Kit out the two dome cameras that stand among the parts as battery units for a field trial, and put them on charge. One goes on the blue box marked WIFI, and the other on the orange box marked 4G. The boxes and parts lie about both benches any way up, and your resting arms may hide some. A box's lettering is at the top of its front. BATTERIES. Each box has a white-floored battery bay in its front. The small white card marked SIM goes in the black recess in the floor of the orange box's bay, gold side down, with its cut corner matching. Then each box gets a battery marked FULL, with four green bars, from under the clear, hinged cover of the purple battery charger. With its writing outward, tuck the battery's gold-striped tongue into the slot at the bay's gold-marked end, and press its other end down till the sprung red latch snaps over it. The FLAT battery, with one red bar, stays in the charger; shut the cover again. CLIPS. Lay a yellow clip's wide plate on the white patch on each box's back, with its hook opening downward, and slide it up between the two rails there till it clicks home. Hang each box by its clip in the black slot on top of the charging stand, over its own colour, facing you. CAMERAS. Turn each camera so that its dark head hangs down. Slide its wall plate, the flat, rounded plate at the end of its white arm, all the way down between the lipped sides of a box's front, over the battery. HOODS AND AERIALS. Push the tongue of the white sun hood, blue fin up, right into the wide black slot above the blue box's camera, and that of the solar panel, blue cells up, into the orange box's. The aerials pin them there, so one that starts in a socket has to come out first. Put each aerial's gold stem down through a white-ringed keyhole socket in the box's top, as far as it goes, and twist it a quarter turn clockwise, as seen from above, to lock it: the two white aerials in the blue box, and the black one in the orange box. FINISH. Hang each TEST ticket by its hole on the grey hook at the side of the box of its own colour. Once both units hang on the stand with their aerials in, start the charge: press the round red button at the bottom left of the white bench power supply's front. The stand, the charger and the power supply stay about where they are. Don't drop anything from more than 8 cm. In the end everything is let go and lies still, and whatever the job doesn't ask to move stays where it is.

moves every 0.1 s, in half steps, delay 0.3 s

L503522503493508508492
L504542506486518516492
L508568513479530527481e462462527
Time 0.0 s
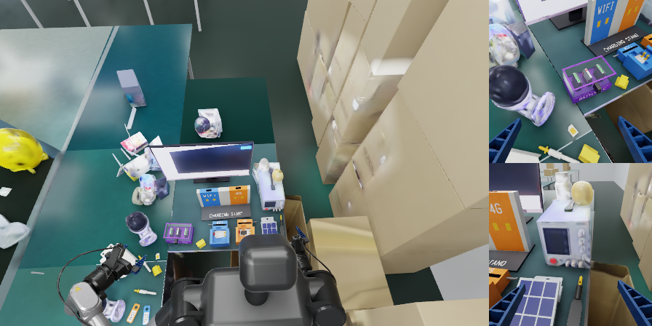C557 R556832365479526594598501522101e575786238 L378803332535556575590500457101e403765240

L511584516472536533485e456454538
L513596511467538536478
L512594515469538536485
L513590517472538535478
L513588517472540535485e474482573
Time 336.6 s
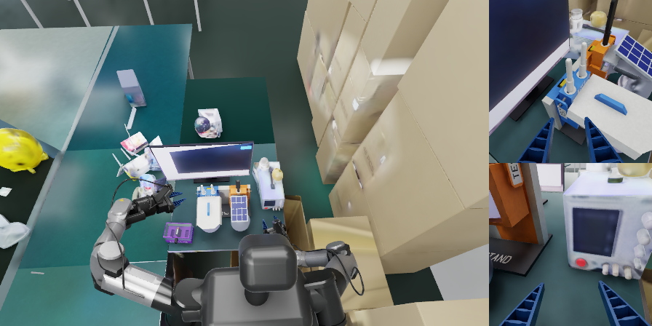C557 R536850387471534589595500531059e598776315 L427787392570548553559504419032e392721300

done
